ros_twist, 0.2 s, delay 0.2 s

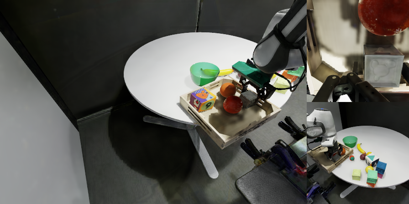R 425 -28 50, 0 -1 -100, 100 -6 0, 72. Camera 145 538 554, 66 -25 -71, -42 -90 -8

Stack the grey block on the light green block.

twist: {linear: {x: -0.003, y: -0.001, z: -0.003}, angular: {x: 0.00, y: 0.00, z: 0.00}}
gripper: {position: 0.072}
